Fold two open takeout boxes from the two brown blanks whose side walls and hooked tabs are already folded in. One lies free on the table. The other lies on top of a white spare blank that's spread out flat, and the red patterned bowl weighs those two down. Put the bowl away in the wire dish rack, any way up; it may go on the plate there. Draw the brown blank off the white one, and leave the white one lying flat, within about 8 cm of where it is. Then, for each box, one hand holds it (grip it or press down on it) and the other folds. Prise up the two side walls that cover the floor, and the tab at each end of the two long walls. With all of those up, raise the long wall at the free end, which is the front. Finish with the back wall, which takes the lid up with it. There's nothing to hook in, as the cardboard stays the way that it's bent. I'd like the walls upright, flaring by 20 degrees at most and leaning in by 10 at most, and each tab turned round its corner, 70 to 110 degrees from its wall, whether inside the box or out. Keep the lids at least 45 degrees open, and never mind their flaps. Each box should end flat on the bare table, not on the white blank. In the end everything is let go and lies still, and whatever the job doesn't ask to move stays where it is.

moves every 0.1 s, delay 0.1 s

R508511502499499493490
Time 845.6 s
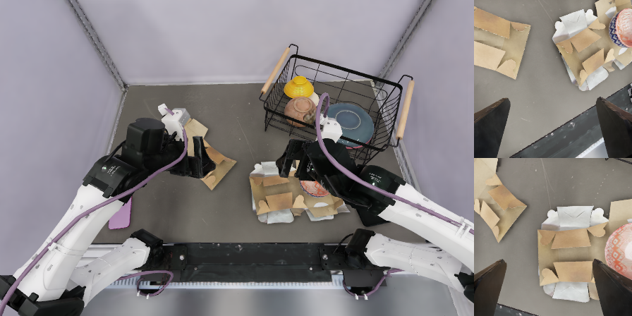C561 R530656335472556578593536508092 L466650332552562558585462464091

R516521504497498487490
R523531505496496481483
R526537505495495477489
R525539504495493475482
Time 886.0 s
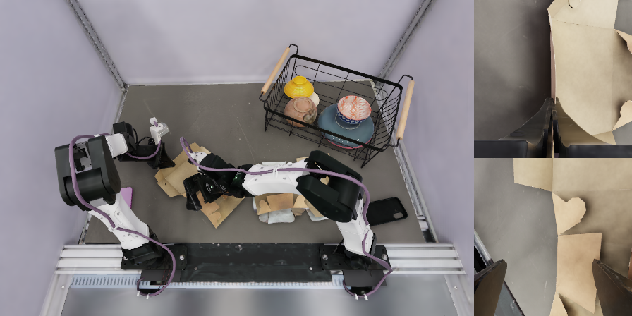C561 R454701323427567513558552563091 L431705360570563534567460437002

R500500500500500500500
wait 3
R505499499499500498500
R509498498499500496500
R512497498498500495500
R515497497498500494500
R515497497498500494500
R516496498498500494500
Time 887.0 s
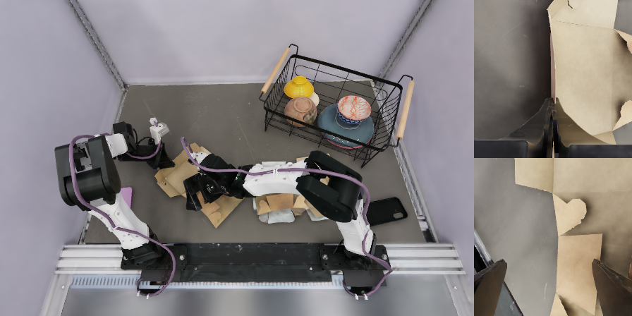C561 R454701323426566513557552563091 L431705360570563534567460438002

R517496500498500494500
R516497501498500495500
R514497500498500495500
R513498499499499496500
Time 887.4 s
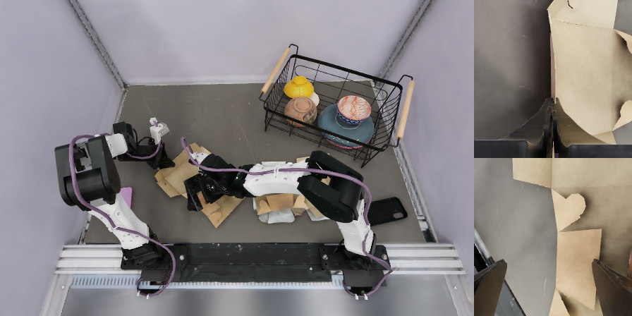C561 R455702323427567512558552563091 L431705360570563534567460438002

R512500499499499496500
R513500499499500496500
R512499499499500496500
R512499499499499496500
R513500499499499496500
R512499499499500496500
R512499499499500496500
R512500499499500496500
R510500500499500497500
R507499501
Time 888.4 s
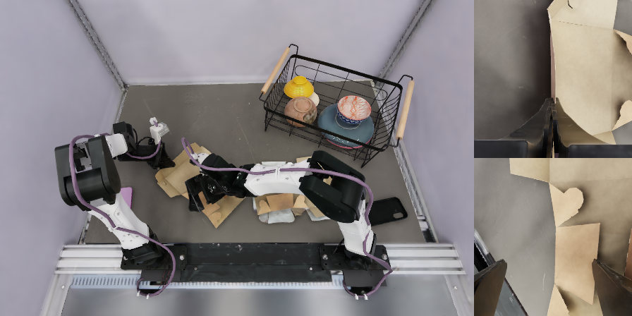C561 R457702322429569511559551562091 L431705360570563534567459437002

R503497500
R500496501
R499496501
R497496502
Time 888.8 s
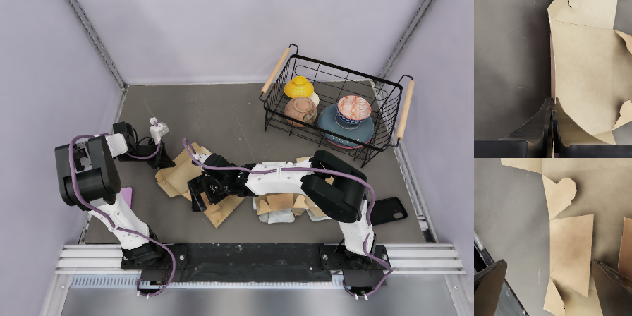C561 R459703322430571510561550562091 L431705360570563534566459437002

R497496502
R497496502
R497496502
R497496502
R497496502
R497496502
R497496502
R497496502
R497496502
R497496502
R497496502
R497496501
R497496501
R497497501
R496500500507500496500
R496503500513500490500
R495506500517500486500
R495508499519500483500
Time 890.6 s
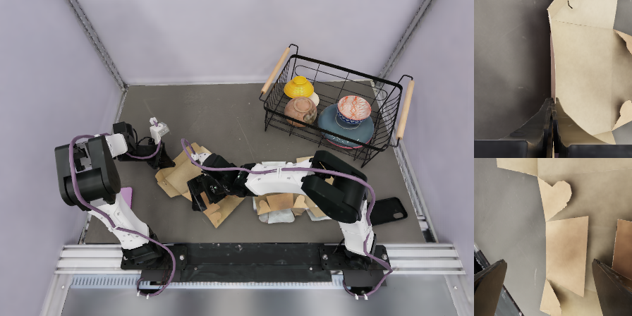C561 R459702323432572514562545564091 L431705360570563534566459437002

R499514498517501482500
R505523500516502480500
R509529502513503480500
R510532502511503481500
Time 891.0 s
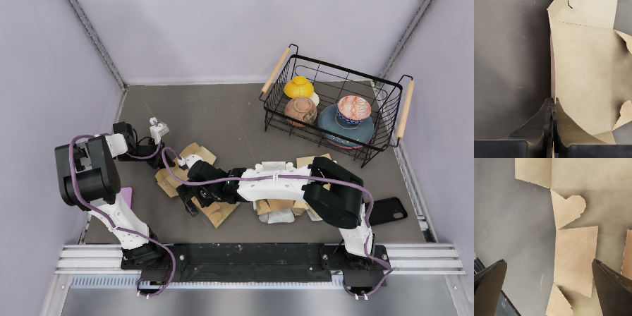C561 R455698322438574526564528571091 L431705360570563534566459437002

R510531501507503484500
R508528500504502488500
R506526500502502491500
R505526500501501492500
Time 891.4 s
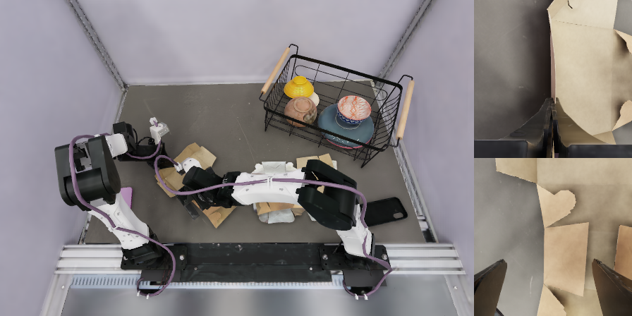C561 R456702322445577532567518572091 L431705360570563534567459437002

R504525499501501493500
R504524498501501493500
R503522498501501494500
R503522498500501494500
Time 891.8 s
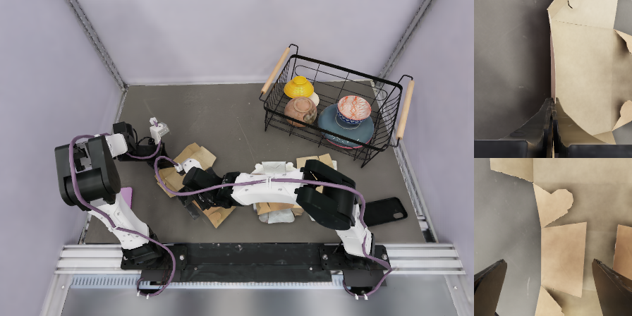C561 R457702323446578533568517572091 L431705360570563534567459437002

R502522497500501494500
R500522495500501494500
R499519494500501495500
R497510493500500497500
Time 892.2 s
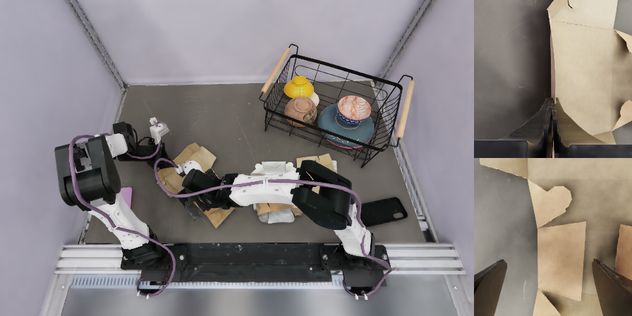C561 R457706322449579533568514572091 L431705360570563534567459438002

R496503493
R495503494
R497504496
R499505497
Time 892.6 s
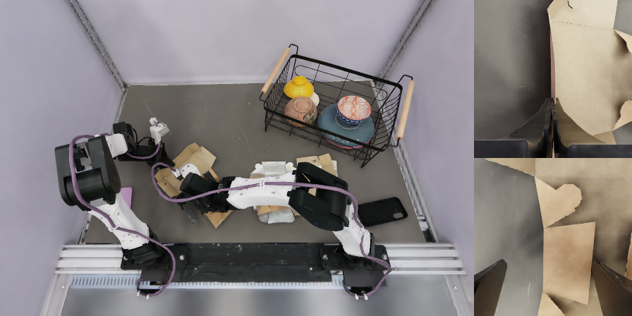C561 R456707321449579533567513573091 L431705360570563534567460438002

R501505498499502498500
R501505498499502498500
R501505497499502498500
R501504498
R501503498
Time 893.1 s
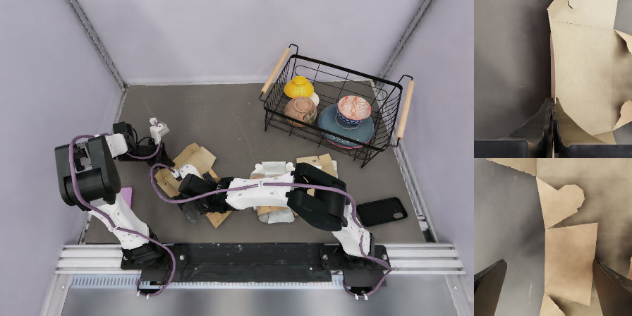C561 R455707321450580533568513572091 L431705360570563534567460438002

R501503498
R501503498
R501502498
R501502498
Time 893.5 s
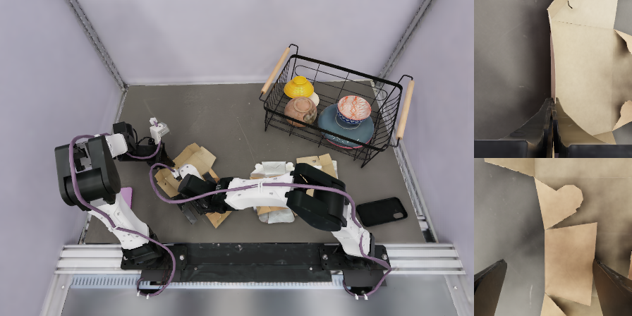C561 R455707321450580534569513571091 L431705360570563534567460438002

R501502498
R501502498
R501502498
R501502498
R501502498
R501502498
R501502498
R501502498
R501502498
R501502498
R501502498
R501502498
R501502499
R501502499
R500502498
R498502496
R497502495
R496501494
R497501494
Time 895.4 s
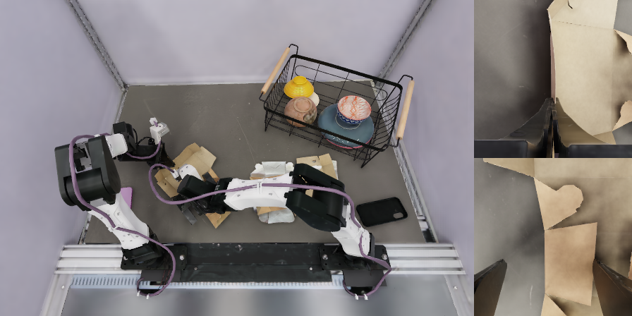C561 R455707321451580535569511571091 L431705360570563534567460438002

R496501494
R496499494
R497497494497499502500
R497495494496499503500
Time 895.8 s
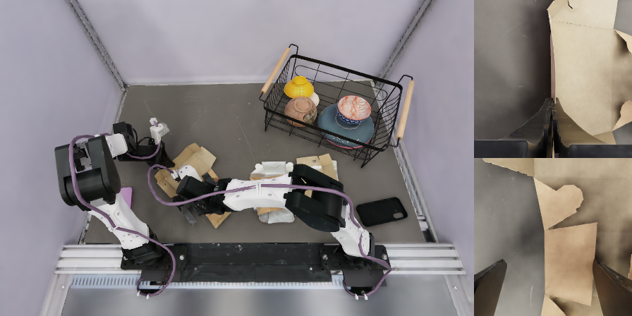C561 R455708321452580536570510571091 L431705360570563534567460437002

R496492494495499504500
R496490494495499504500
R496487493494499505500
R496485493493499506500
R495482493493499506500
R495482493493499506500
R495483492493499506500
R495483492493499506500
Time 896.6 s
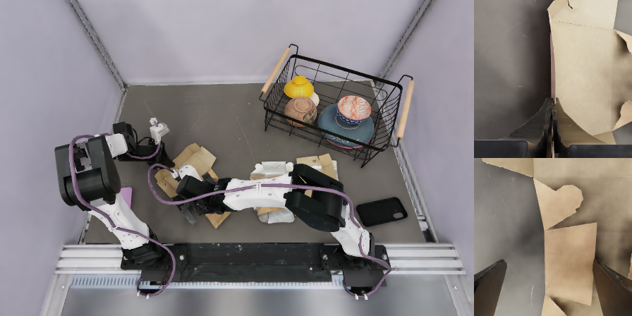C561 R455707321452580535570511570091 L431705360570563533567459438002

R495483493494498506500
R495483493494498506500
R496483492494498506500
R496484493495498506500
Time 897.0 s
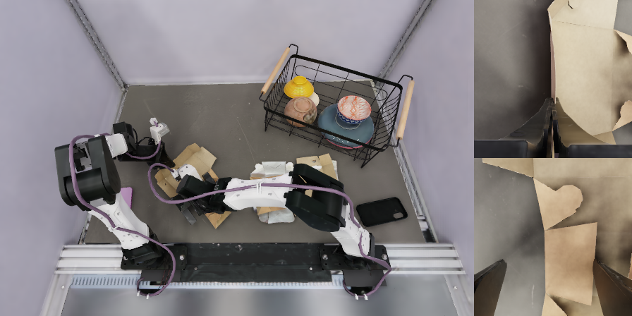C561 R455707320451581534570513570092 L431705360570563533567459438002

R496485494497498505500 L500500502
R495487497499499504500 L499500503
R496490498500499503500 L499500504
R496495500 L499500504
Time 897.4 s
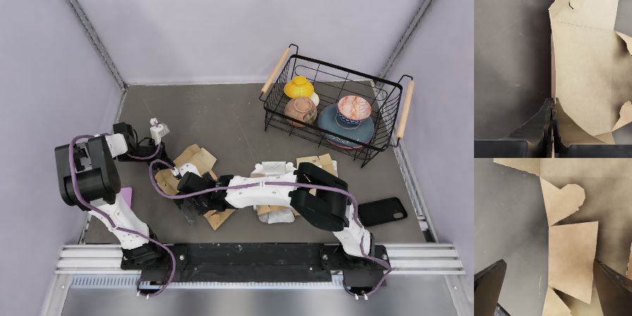C561 R455704319449581530569518570092 L431705360570563533566459437002

R497499501 L499500504
R497501501 L499500503
R497501501 L499500503
R498501501 L499500503
R498501501 L499500503
R498501501 L499500502
R498501501 L499500502
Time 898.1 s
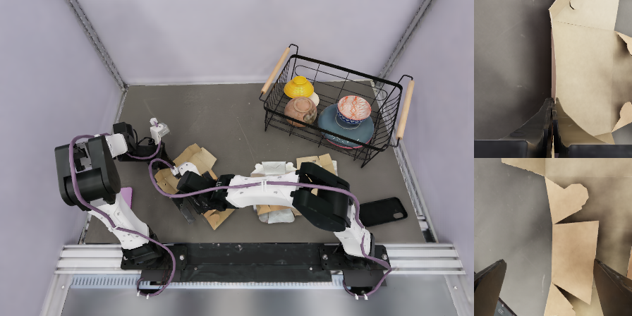C561 R454703318448580529569519570092 L431705360570563533566459437002

R499501501
R499502501
R499502501
R500502501
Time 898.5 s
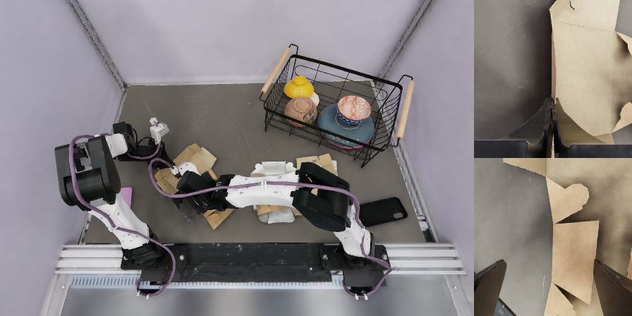C561 R454703319447580530569519570092 L431705360570563534566460437002

R500502500
R500502500
R500502500
R500497499499501501500
R499492499497503503500
R498489498495502505500
R497485497493502507500
R496482495490502509500
R495480494488502512500
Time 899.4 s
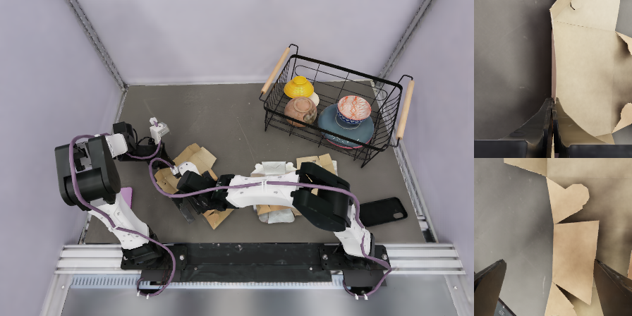C561 R454702319447579530569520570092 L431705361570563534567460437002

R493479491486501513500
R491481491486501514500
R493482497489503512500 L501501496
R494482502491504511500 L502502493
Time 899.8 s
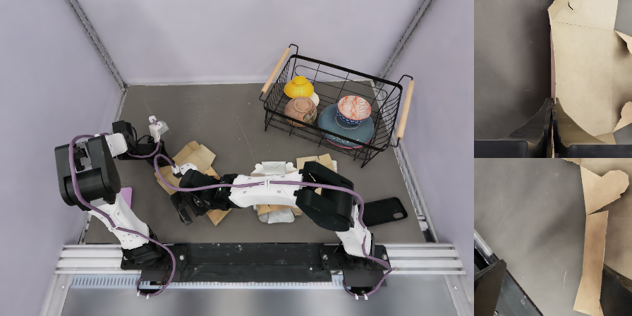C561 R451700313438577518564536567092 L431705362569563536568461437002

R496481506493505509500 L502502493
R496481507495505508500 L502502493
R496482509496505507500 L502502493
R498483511498505506500 L502502494
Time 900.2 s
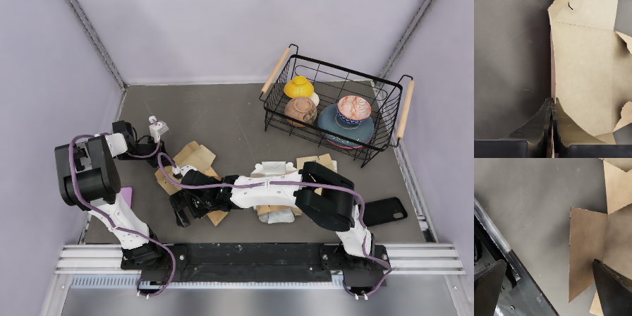C561 R449699310433574511562546564092 L431705362569563535567460438002

R499485512499505505500 L501502495
R499486512501506503500 L501502496
R501488513501506502500 L501501497
R502488514502505501500 L501501498
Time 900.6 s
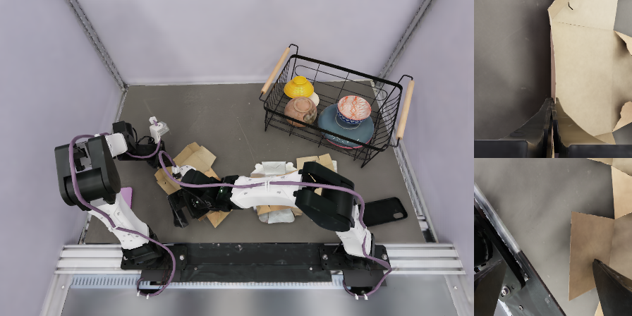C561 R447698309431572509560550562092 L431705361570563534567460437002

R503489514502505501500 L500501498
R503489515502505501500
R503489514502505501500
R503489515503505501500
R503489514503505501500
R503490513502504501500
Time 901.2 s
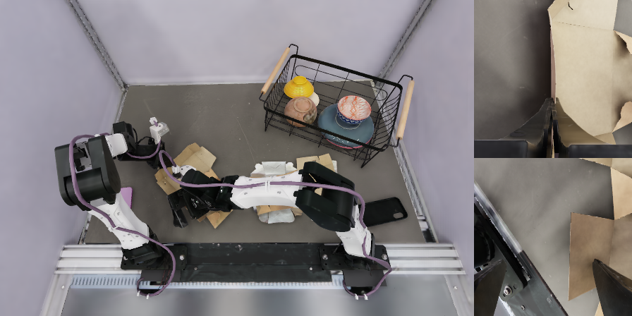C561 R447697309430571509560551562092 L431705361570563534567460437002

R503494510502503500500
R503501507
R503505505
R502505502
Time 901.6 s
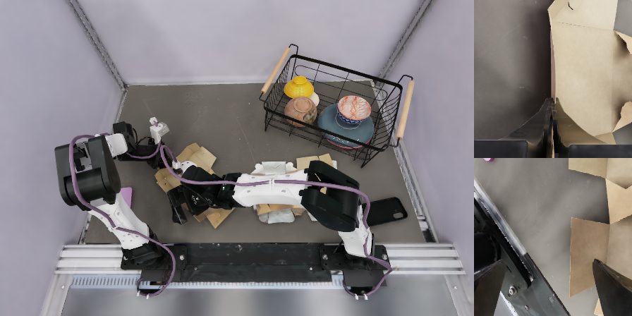C561 R447694311429569512560551561092 L431705361570563534567460437002

R502505500
R501505499
R501504499
R500504499
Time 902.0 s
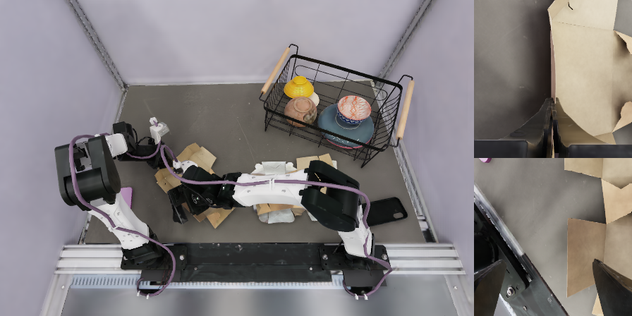C561 R447694311430570513561550561092 L431705361570563534567460437002

R500503499
R500503499
R500503500
R500503500
R500503500
R499502499
R499502499
R500502500
R500502500
R502505501503500497493
R504508503507500493493
R506511505510500490488
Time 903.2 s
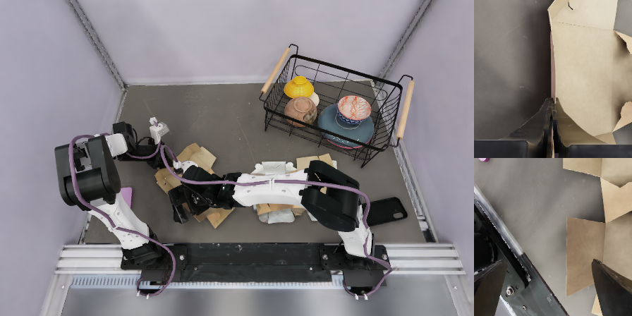C561 R448695312431571513562549561088 L431705361570563534567460437002

R506511508513500488493
R505511507514499488489
R505510504514498487494
R506510504514498487489
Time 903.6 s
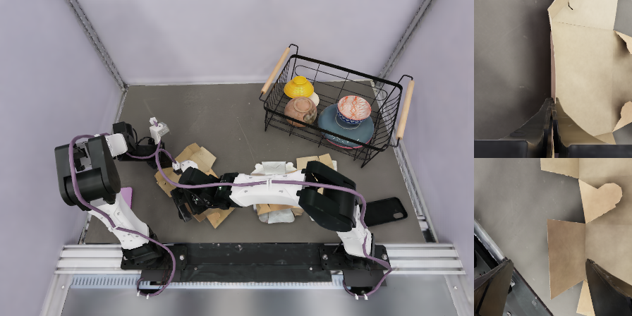C561 R450698314438576521567537564075 L431705361570563534567460437002

R506510505514498487493
R509512507516498485485
R510514508518499483490
R511514508519499482485
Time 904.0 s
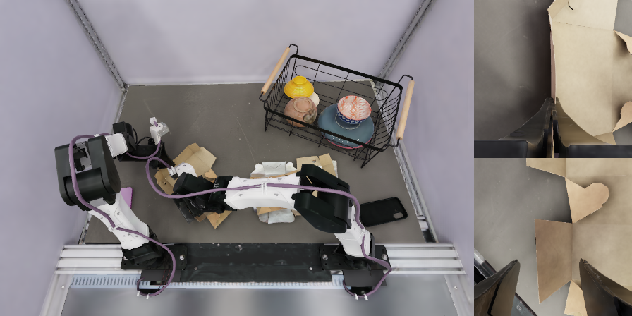C561 R451700316447579529570522568060 L431705361570563534567459437002

R511513508519499482492
R511511508516499485490
R509507508514499487495
R507504506510499491460
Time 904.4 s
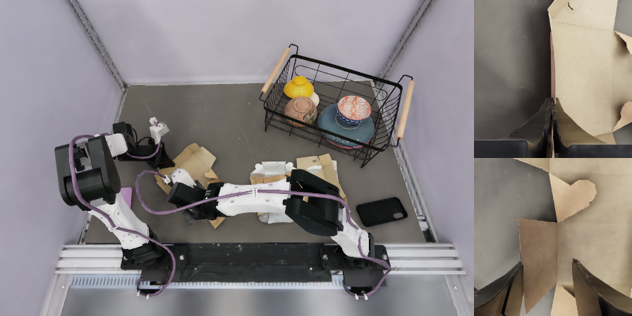C561 R454704317457581540570502571047 L431705361570563534567459437002

R505502505508500493460
R504502503506500495471
R503501502504500496500
R502501501503499497500
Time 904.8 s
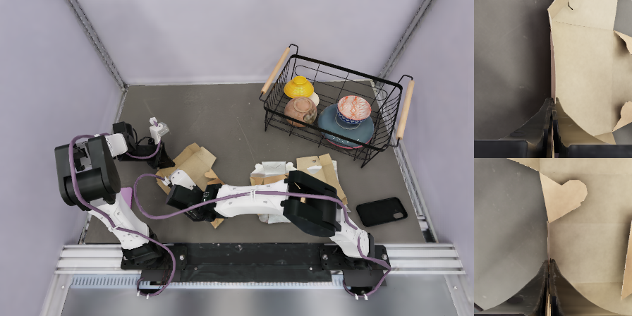C561 R455705318461581544570496571002 L431705361570563534567459437002

R502501501503499497500
R502501501503500497500
R502501501502500498540
R502501501502500498540
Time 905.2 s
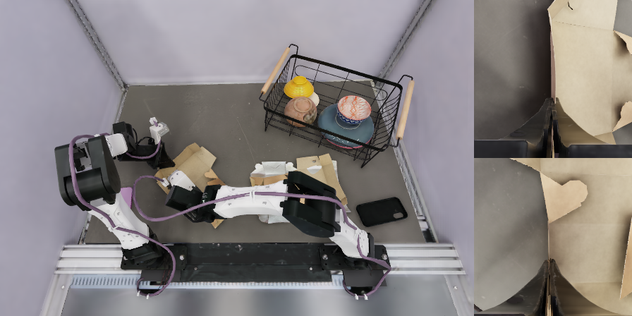C561 R455705318462581545570493571007 L431705361570563534567459437002

R501501501500500499533
R499500500500500500505
R498499499
R497498499
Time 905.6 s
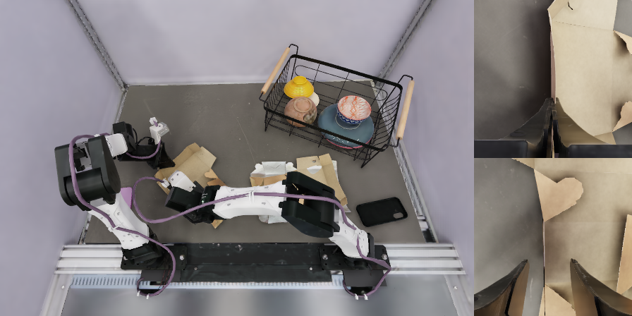C561 R456706319464581546570490571044 L431705361570563534567459437002

R497498499
R498498499
R497496498495500506508
R496493497490500510508
R495489496486500514514
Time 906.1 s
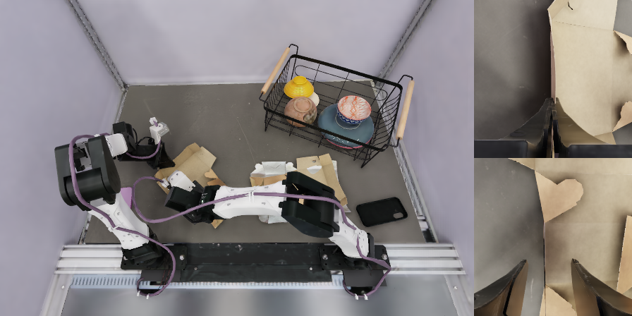C561 R455705319463581546569491571049 L431705361570563534567459437002

R496486495483500517509
R496479497483501518514
R492471497483501521508
R488468495484500522512
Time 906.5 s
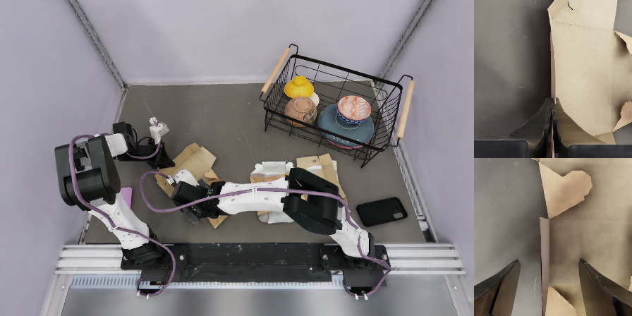C561 R456707318457583536570505571065 L431705361570563534567459437002

R489470493483500521507
R490471492481500522516
R490470492479500524512
R492470493480500523514
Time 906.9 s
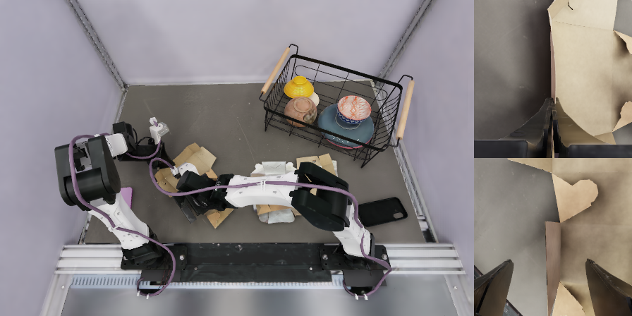C561 R454703317446580525569525568081 L431705361570563534567459437002

R491469493482500522507
R490470493488499518500
R492474492492498514500
R494477494495498511500
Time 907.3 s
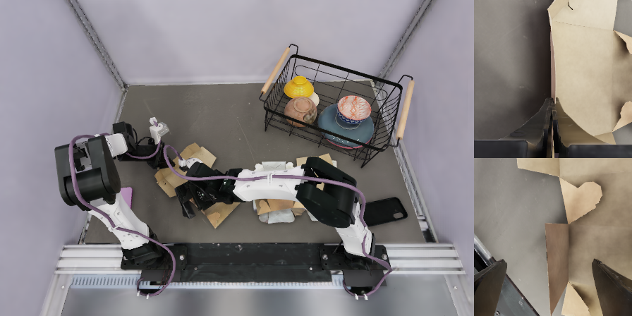C561 R453701318437576516566542562091 L431705361570563534567459437002

R497479495496499509500
R499480496497499507500
R500481496497499507500
R499482498498499506500
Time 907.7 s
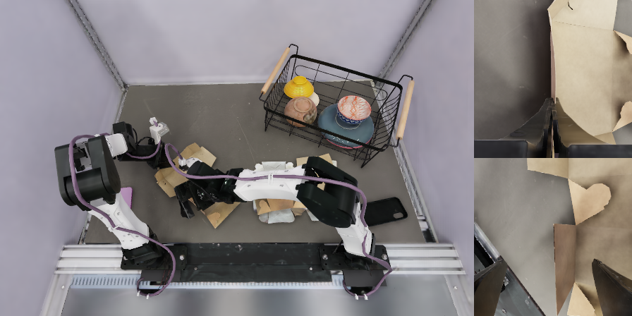C561 R452699317434574514564546562091 L431705361570563534567459437002

R498487499499499505500
R498495500
R501503500
R502506501
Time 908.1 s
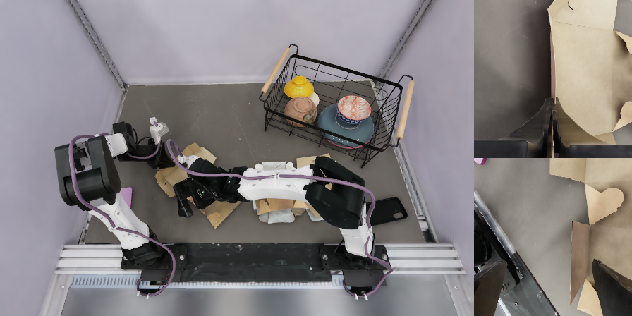C561 R451694316429569512560550562091 L431705361570563534567459437002

R502505501
R501503501
R501503501
R501503500
R501503500
R501503500
R501503500
R501503500
R501503500
R501503500
R500502500
R500502500
R500502500
R500502500
R515505497497502497500
R527508494496504496500
R529508493495504496500
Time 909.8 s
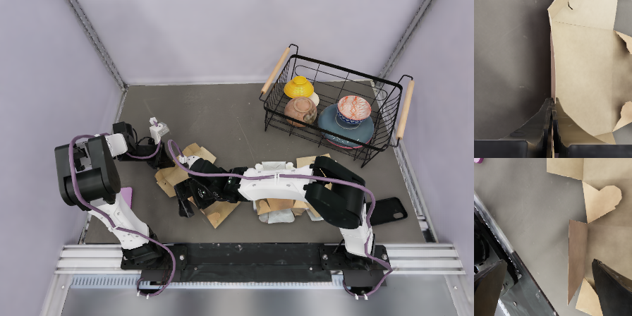C561 R452696315430571512561550561091 L431705360570563534567459437002

R529499495496505497500
R520488498497505501500
R519486498498505501500
R514488499498503501500
